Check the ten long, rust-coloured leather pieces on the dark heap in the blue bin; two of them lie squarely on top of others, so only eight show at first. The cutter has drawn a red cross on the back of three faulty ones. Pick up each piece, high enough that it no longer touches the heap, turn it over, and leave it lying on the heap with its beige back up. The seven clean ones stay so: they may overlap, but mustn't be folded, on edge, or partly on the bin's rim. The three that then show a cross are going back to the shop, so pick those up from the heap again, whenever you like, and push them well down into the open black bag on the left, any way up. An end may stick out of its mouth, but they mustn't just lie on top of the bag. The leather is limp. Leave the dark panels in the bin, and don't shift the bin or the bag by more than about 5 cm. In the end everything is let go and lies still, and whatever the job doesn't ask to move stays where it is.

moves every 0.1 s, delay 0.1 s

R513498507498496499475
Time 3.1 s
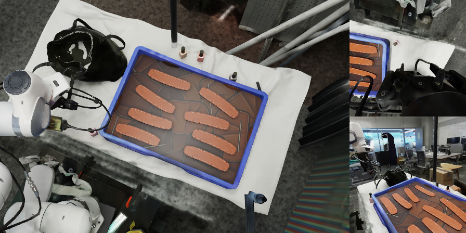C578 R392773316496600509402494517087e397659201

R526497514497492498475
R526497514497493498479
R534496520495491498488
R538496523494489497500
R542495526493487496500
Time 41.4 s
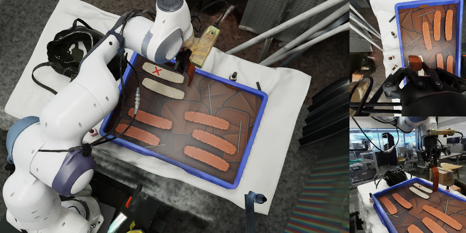C578 R510757350517598491455500411042e427675260

R488497505502493505490
R489497505503493505490
R492497505503495504490
R493497505503495504490
R493497505503495504490
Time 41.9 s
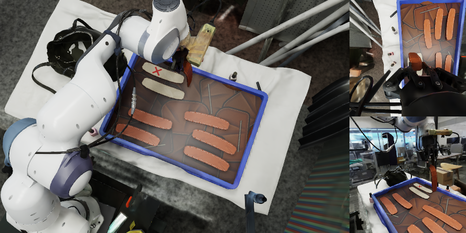C578 R506757350515599493460499408042e426674259

R495498505503496503490
R497498505502497503490
R498498504502497503490
R499498504502498503490
R500498504502498503490
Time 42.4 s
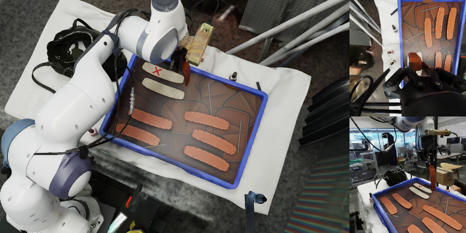C578 R504757351514599493462499408042e426673259

R500498504502498503490
R501498503502498502490
R501497503
R501497503
R501498503
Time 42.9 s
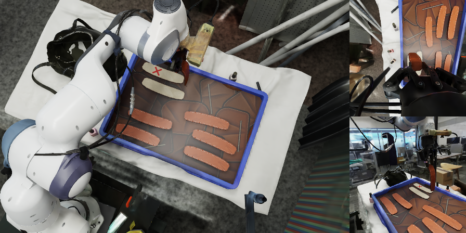C578 R504757351512599495464500407042e426673259

R501499502
R501500502
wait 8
R504513500501500503490
R507526499502500505490
R514537496503500508490
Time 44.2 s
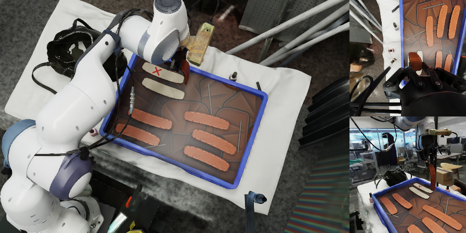C578 R504757352511599496464500407042e427674259

R520544492503500510490
R521544491503500510490
R526538489504500509490
R530533489504499509490
R531527491504499508490
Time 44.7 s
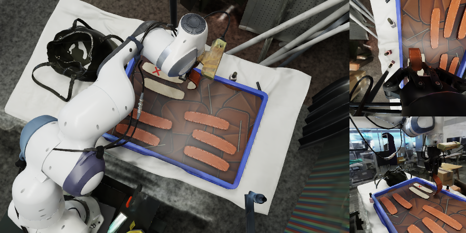C578 R512772348499600500463500407042e434678261

R534524491503499508490
R535524491503499509490
R533522491503499509490
R534523490502499510490
R535523490502499510490
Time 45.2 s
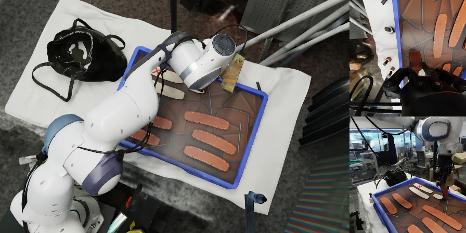C578 R526781342490599506462501407042e444686262

R534521491502498509490
R535523491502498508490
R535524491502498508490
R533524492502498507490
R528522495501498506490
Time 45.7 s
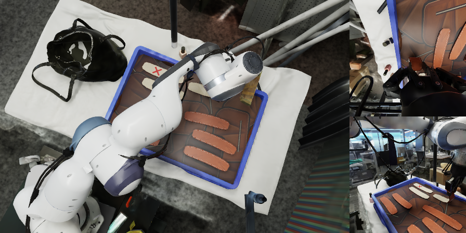C578 R539789336481598509462501407041e456698263

R523519497501498505490
R513513502500498504490
R505508505
R500503506499499502521
R497500506499499501521
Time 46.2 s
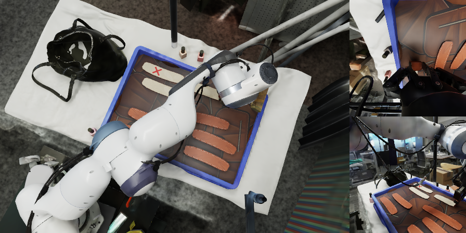C578 R547795334476597510463501407042e464709262

R496499504499499501521
R495499502499499501512
R494500501
R495500501
R496501501
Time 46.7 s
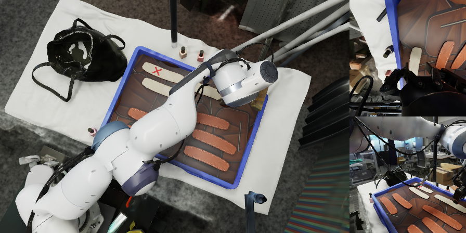C578 R547795335476597510463501407062e464711262

R498501501
hold
hold
hold
hold
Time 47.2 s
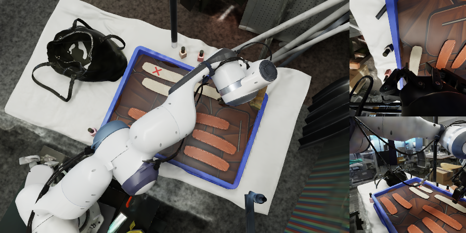C578 R546795336475596510464500407062e464710263

R488495492500500501500
R475491485500500502500
R474491485
R465487480501500502500
R458486476502499502500
R451486471502499503500
R445487468502499503500
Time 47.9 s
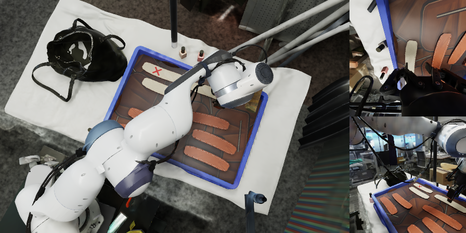C578 R539794332472596510464499407062e460702261

R442489466503499503500
R440491466503498503500
R438494466503498503500
R438496466503498503500
R438498468503498502500
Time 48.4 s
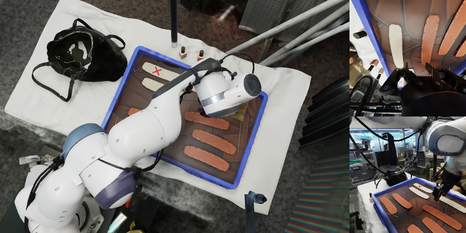C578 R525791323467594511464498407062e452687255

R438501468503498502500
R438503469503498502500
R439504469503498502500
R452503476503499500500
R456503478503499500500
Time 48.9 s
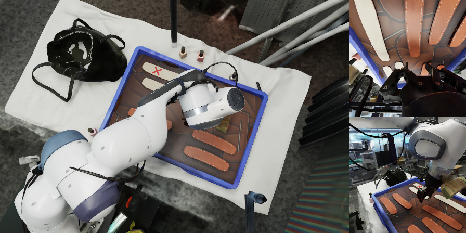C578 R509792314462592512465497406062e444676249

R459504480503498499500
R461504482503498500500
R465504484503498499500
R469503486502498499500
R472503487502498499500
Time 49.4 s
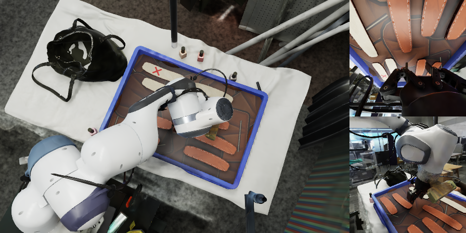C578 R499794309460591513465498406062e439672245

R475502489502498499500
R477502490502498498500
R478502490502498498500
R478502491502498498500
R478502491502499498500
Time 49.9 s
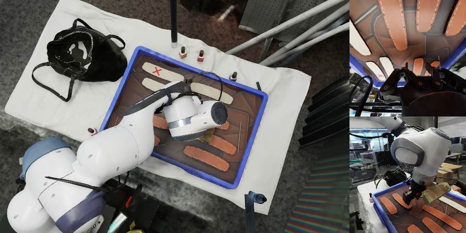C578 R495796307459590513466498406062e437670244

R480501492502499498500
R482501493502498498500
R485500494502498498500
R486499495502498498500
R487499496502498498500
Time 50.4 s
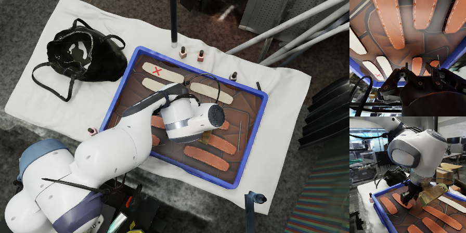C578 R493796305458590513466498406062e436669243

R487499495502498498500
R487499495
R489500494
R492502494
R496503496
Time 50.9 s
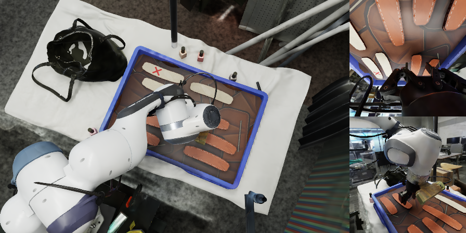C578 R490795305460591514467501406062e434668241

R499503498
R502502500
R503501501
R503501501
R503501501
R503501501
R503501502
R502501502
R502501502
R502501502
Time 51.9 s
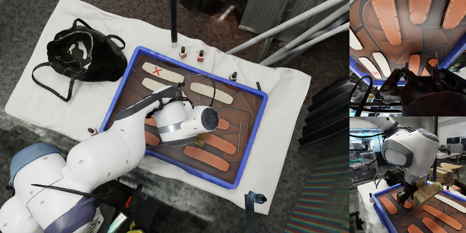C578 R489796304460590514467500406062e433667241

R502501502
R501502501
hold
hold
hold
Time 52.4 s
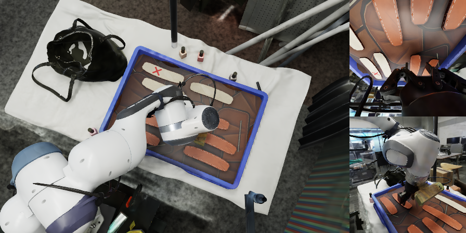C578 R490796304460590514467500406062e434668241

hold
R499498500
R499498500
R499504499
R500508499
R500511499
R501512499
R502512500
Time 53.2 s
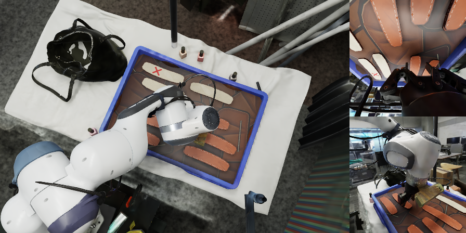C578 R490797304459590514467500406062e434668242

R502512501
R503512502
R503510502
R503509502
R504508501
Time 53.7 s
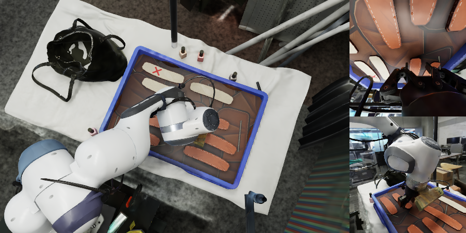C578 R489801304458590514467499405062e436669243

R504506501
R504504501
R504503501
R503503502
R502503501
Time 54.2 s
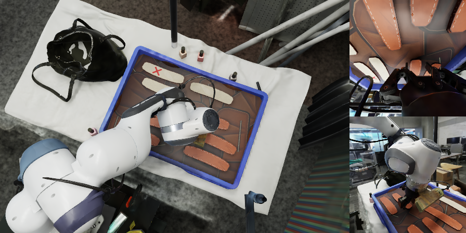C578 R490802304459590514467500406062e436670244

R501502501
hold
hold
R499500499500500500463
R499500499500500500463
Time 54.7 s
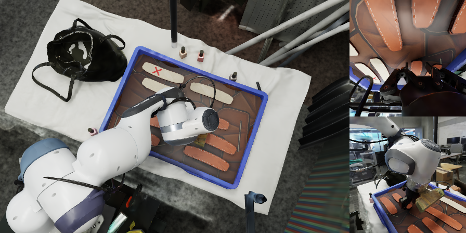C578 R490803304460590514467500406060e437670244

R499500499500500500467
R499500499500500500476
R499500500500500500484
R499500500500500500484
R499500500500500500484
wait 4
R500487500499500498490
R500473499498500496490
R502452498497500493490
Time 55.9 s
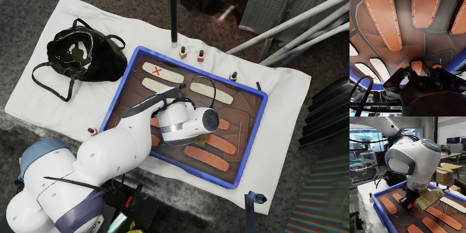C578 R490802304460590515467500406041e436669243

R504433496496501490490
R504420493494501488490
R504414489493501487490
R507415485492502485490
R511418482491502483490
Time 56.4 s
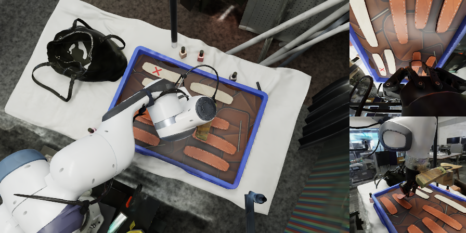C578 R494781306472595512468503405041e426664236

R520432490490503482490
R528444499489504481490
R529463511490504484490
R527478517491505489490
R525489518493505492490
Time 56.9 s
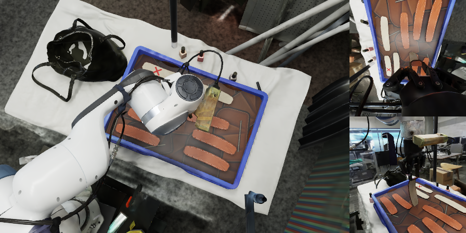C578 R501759307494600506468503405041e417660229

R523495515494504495490
R522497513495504496490
R521497511495504496490
R519496509495504496490
R517495508495504496490
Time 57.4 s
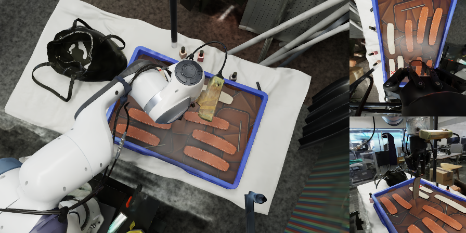C578 R506758312499600503467502406041e420661233

R515495507496503496490
R515495507496503496490
R514496506496504497490
R513496505496504497490
R512497503496503497490
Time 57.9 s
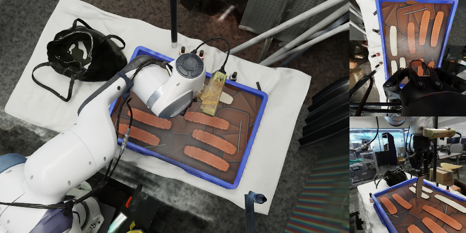C578 R509758316501600502466502406041e422662235

R510497501496503498490
R509496499497503498490
R508496498497503498490
R507495498497503498490
R507495498497503498490
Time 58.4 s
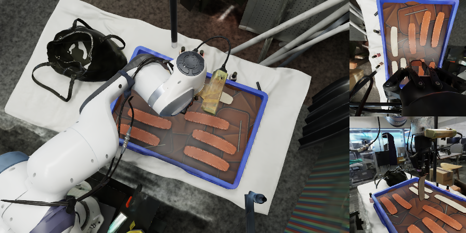C578 R510758316502600501466502406041e423663236

R506496498497503498490
R504498498497502499490
R501499499
hold
hold
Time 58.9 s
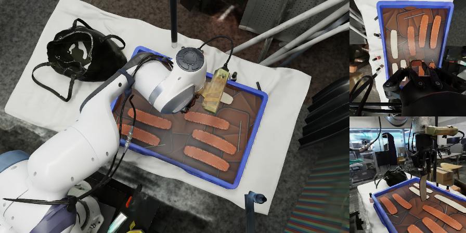C578 R512757316504600499464500407041e423663237

hold
R498512499499500497490
R495524501498500493490
R487536505497500490490
R479544508497499488490
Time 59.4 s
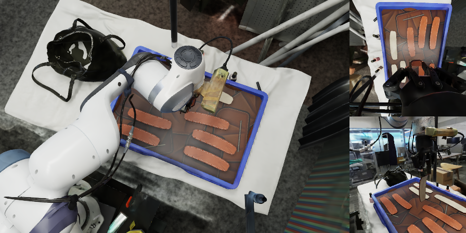C578 R512759316507600496463499407041e423663238

R474543508497499488490
R468538510498499488490
R463534511498499489490
R463529511499499489490
R460526512499499489490
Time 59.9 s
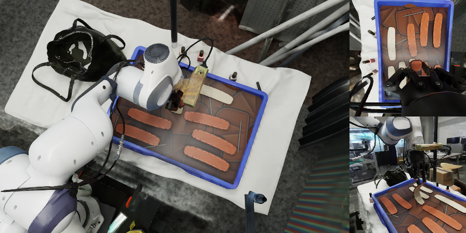C578 R503773320522597488463497407041e421664241

R458525512499499489490
R459523511499499490490
R457524512499499491490
R457525513500499491490
R459525512500499492490
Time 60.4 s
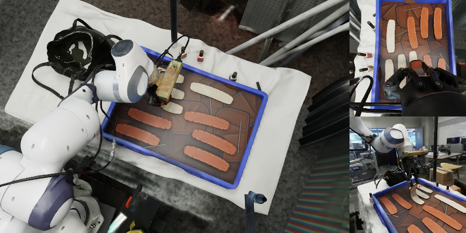C578 R489781326535592484463498407041e418664243

R459526512500499493490
R459528512499499494490
R461527511499499494490
R466524508499499496490
R471521505499500497491
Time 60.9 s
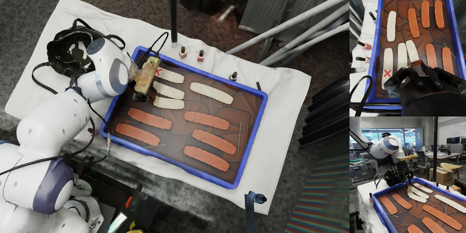C578 R475790332544588483463500407031e417666249

R482515501
R490510498
R495506497500500500537
R497503497500499500537
R497502497500499500534
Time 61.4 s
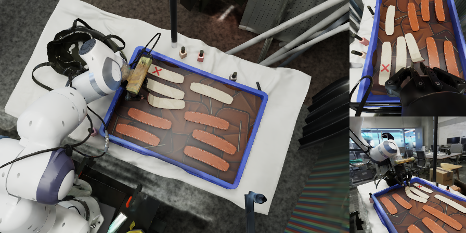C578 R470794333546587482463500407033e416667252

R497502497500499500525
R496502497500499501516
R496502497500500501508
R496502497
R497502497
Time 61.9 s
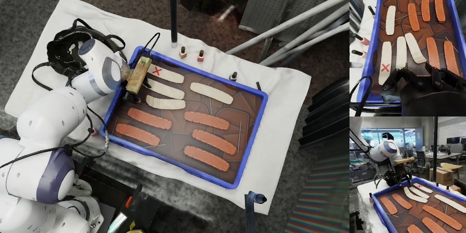C578 R470794333547586482463500407062e416667252

R498501497
R500500498
hold
hold
hold
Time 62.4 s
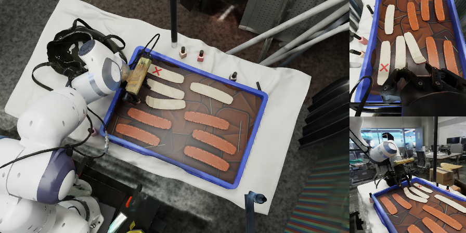C578 R470795332546587481463500407062e416667252

R489495489500499500500
R480492478500498500500
R479491477
R477492473
R478494473502498500500
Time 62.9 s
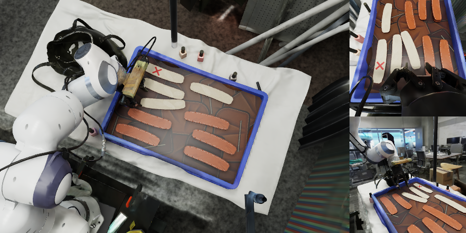C578 R466795328546587481464499407062e415666249

R479498474
R482499478
R485501483
R487502487
R489503491
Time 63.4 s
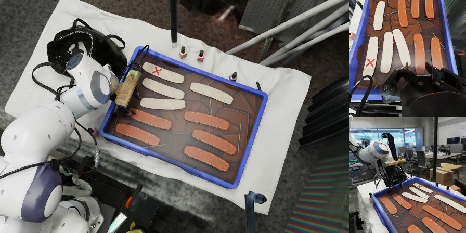C578 R460795320546587481465499406062e411663243

R490503493
R492503495501498499500
R494501497501497499500
R495501498502497499500
R494501498502498499500
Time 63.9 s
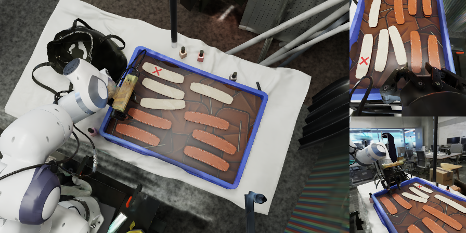C578 R457797317546587481465498406062e411662242

R495501498
R496499499
R497498501
R498497502
R498496502
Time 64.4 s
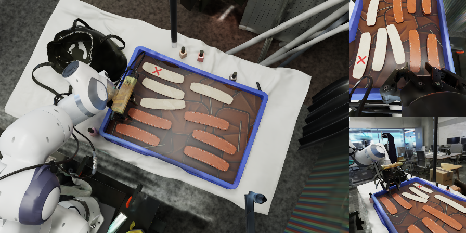C578 R457799316546587482465498406062e411662241

R498496502
R498497501
R499498500
hold
hold
